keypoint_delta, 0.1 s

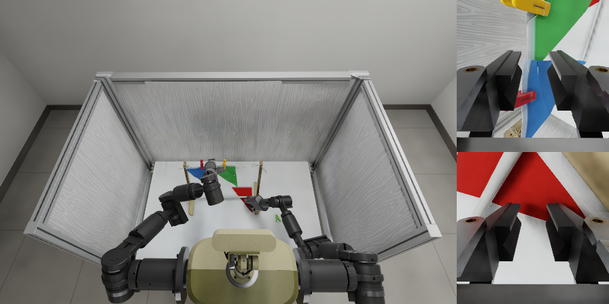R 103 1515 620, -33 88 33, 62 47 -63, 24. L -87 1063 618, -1 81 58, 13 58 -80, 24. Camera 1543, -1 83 56, 100 1 0

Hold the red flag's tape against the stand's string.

R500503499497496504502501499 L499502500502503496501498504
